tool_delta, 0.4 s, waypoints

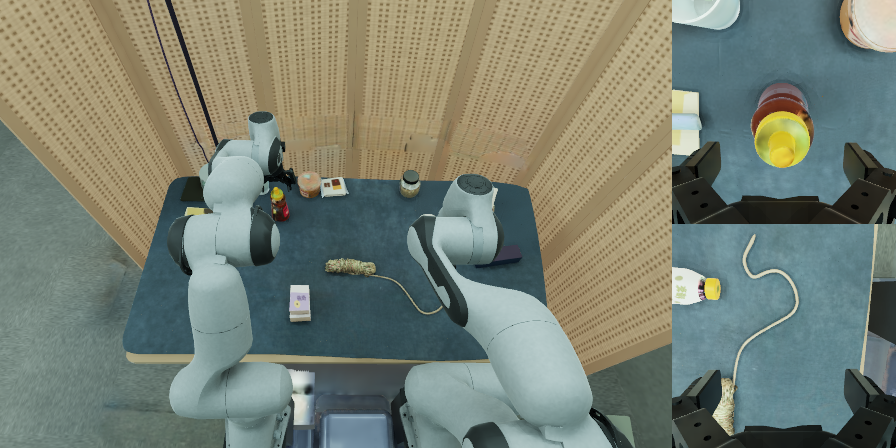R 280 916 478, 0 100 -1, 1 -1 -100, 85. L -209 1067 844, 0 100 -1, 100 0 3, 85. Camera 1229, 0 84 55, 100 0 0

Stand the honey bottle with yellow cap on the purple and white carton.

L502500534501500500499
